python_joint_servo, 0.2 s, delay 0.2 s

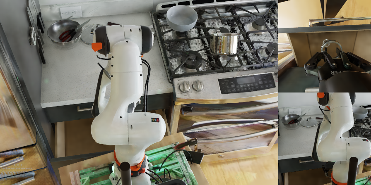R joints -16 49 7 -149 15 198 -14, 321 -68 -151, -3 1 -100, 21 98 0, 45. Camera -626 161 1381, 59 -19 -78, -30 -95 0
arm.servo_j([-0.277, 0.858, 0.114, -2.601, 0.257, 3.450, -0.246])
arm.gripper.move(0.045)

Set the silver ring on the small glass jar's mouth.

arm.servo_j([-0.302, 1.089, 0.111, -2.447, 0.221, 3.552, -0.253])
arm.gripper.move(0.075)
